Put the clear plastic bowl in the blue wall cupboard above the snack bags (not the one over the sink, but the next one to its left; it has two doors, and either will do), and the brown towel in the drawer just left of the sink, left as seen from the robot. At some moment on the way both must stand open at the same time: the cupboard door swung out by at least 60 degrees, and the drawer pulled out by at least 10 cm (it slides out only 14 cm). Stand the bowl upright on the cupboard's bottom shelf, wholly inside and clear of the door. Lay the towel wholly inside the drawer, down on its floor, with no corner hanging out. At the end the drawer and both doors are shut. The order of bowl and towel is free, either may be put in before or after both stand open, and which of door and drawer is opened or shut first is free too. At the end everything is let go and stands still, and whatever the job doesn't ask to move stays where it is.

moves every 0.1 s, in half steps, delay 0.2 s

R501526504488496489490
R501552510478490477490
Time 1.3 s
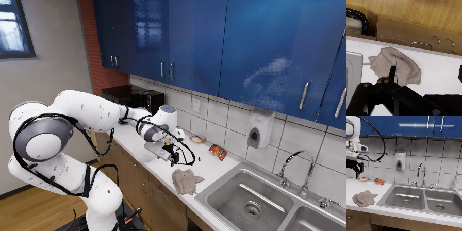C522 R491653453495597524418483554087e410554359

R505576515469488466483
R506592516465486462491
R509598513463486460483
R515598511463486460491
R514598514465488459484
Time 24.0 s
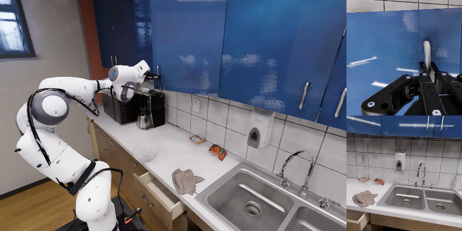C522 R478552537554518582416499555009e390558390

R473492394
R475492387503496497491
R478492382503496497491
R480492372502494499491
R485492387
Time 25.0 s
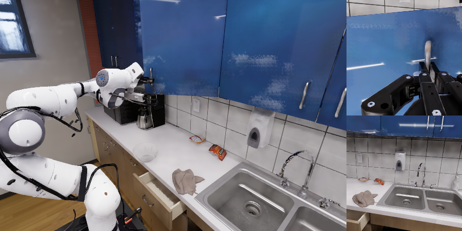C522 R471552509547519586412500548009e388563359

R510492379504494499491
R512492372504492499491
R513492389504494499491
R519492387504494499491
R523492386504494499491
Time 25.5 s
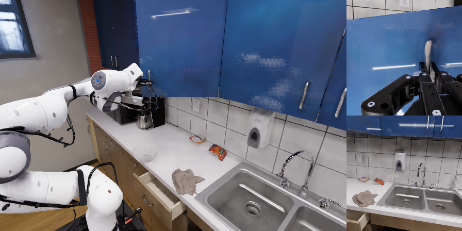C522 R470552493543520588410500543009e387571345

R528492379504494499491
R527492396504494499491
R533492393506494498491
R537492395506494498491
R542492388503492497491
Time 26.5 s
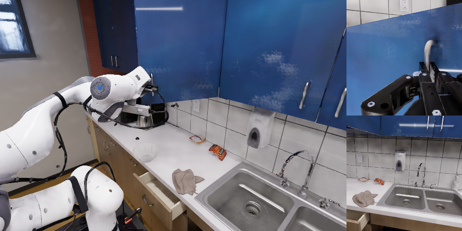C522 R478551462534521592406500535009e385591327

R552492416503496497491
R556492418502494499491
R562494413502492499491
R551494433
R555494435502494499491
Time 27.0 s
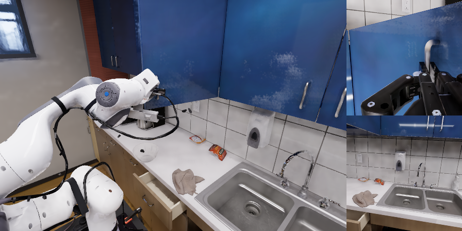C522 R486551448530521593405500531009e386596323

R558494435502494499491e517490496
R557494438500492500491
R565494434499492498491
R569494433497490500491
R550494454497492500515
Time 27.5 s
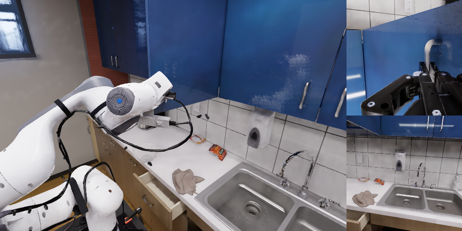C522 R495551436528520594404500528009e388596321

R530494474499492498515
R510494494500492500515
R495504507499490498507
R490510513497490500500
R492514515497490500500
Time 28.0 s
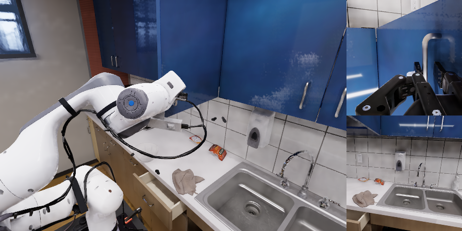C522 R504549427528520594404500529024e391594321

R493512514497490500500
R495508510500492500500
R498502504
hold
R500498497
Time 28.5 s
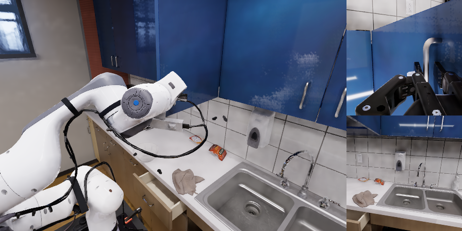C522 R503551429524521595403500525024e392593320

R490494469
R481490440498502501500
R474488414497504500500
R475490419497506500500
R459512427490514503500
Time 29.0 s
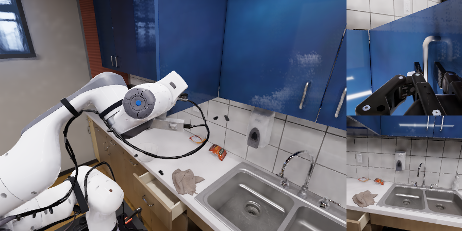C522 R502550426522521595403500523024e392594320

R445534439484522509500
R440546448478526511500e391536564
R427554467474532512500e377538584
R422564485472536513500
R429566500474536512500
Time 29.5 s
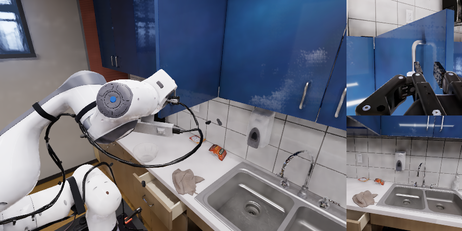C522 R495551413527529592404501528024e382599324

R433562523479534510500
R436556542485532510500e409550591
R435552556487530509500e418552589
R449542548494524508500
R453538556495524507500
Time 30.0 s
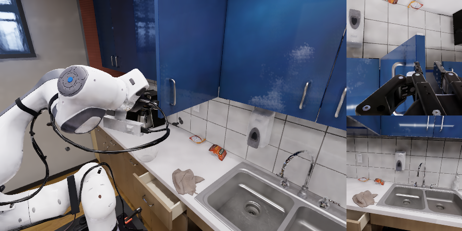C522 R481559416538545581410501543024e365604338

R455538562498524507500
R449538573498524507500e449550573
R461534559500522506500e454546566
R473540560501524504500
R484546564503524503500
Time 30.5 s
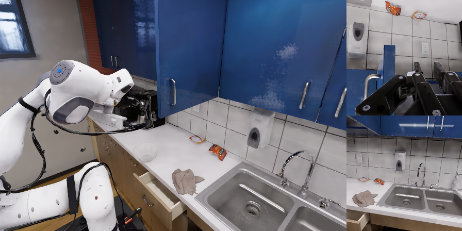C522 R472563427545552573414502551024e358609347

R487552577504526502500
R495542562506524500500
R511544562507524496500
R525544563512524495500
R534550571513526494500
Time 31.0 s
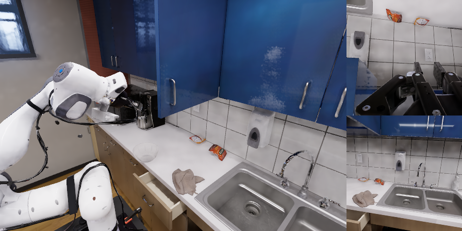C522 R466570440549556567419502558024e353613355

R534544555513524494500e489530518
R538546554512526492500e490524513
R538546557513524491500
R533552569515522493500
R530544556513518494500
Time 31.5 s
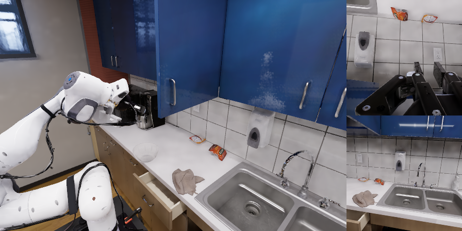C522 R468578453557553562425503566024e351615359

R531546555513520494500e501492502
R532548559515520495500e503480500
R531556571515520495500
R525550560512516498500
R525552557512518498500
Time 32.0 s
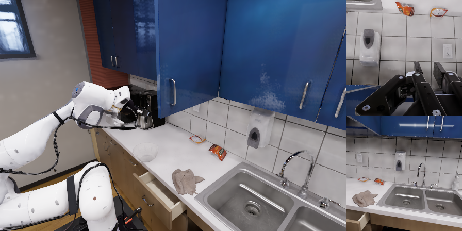C522 R471586465565549558432503573024e350615361

R522554557513520497500e500474524
R523562561513524497500e496476535
R523552549513520497500
R517556548512520498500
R515558545514522498500
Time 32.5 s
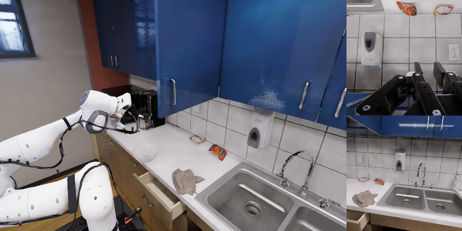C522 R472597477570547553439503579024e350612364

R514564551513526497500
R517550541513524497500
R512548542512524495505e487516556
R508550543513526497505e489520554
R501560547513526497500
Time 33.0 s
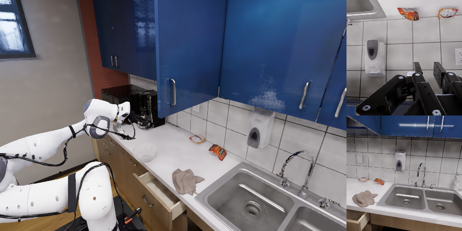C522 R470610486575546547446501584024e349613370

R504548539512522495500
R503550534510524494500
R502552533512526495500e491530545
R497560534509530495500e492534546
R501548526509526495500
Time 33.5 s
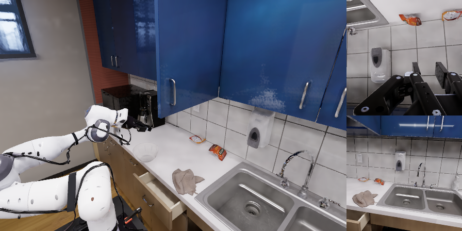C522 R466622494579546541455497589029e347617376

R498554528507526496506
R498556528509526498506
R494564534509530495500e495530549
R502550527508526494500e498518544
R501554528508526494500
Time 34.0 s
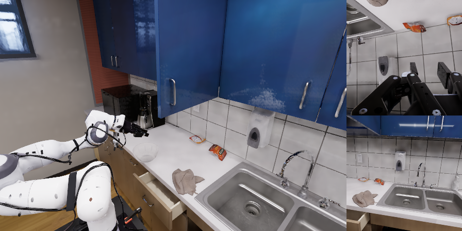C522 R461634501582547532466495594035e346620381

R498562531509526498500
R491570536510528499500e500516558
R499556533507524496500e502506551
R499558535507524496504
R496566535507524499500
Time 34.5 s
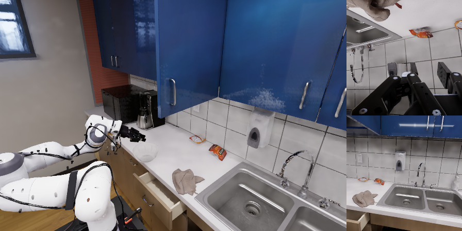C522 R455646507586546522478493597035e346623387

R491576539508526501500
R497564534507522499500e507496560
R497564537507524496500e510496565
R497568537509526498500
R488580539507526502500
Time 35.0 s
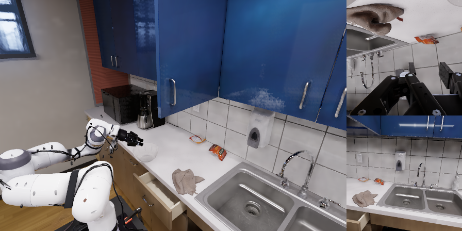C522 R450657513588546513489491599039e346624395

R493570535507522502500
R496562532506520500505e516486565
R501552528507520499505e517482559
R501550523506518500500
R500548518505516503500
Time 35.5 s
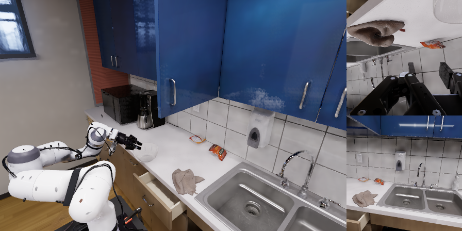C522 R446669519589545505500489599042e348626404

R502540514504514505500
R505536512505512503500e515472540
R506532508504512502500e516468537
R508532506503512503500
R507532505502512506500
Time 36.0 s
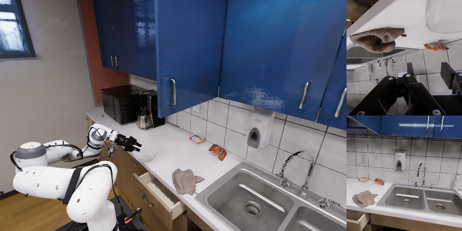C522 R444674523590545500506488599044e350626410

R505532506504510505500
R508528503504510505500
R510524499503508503500e511476522
R513520497503508503500e510476518
R513518494503506503500
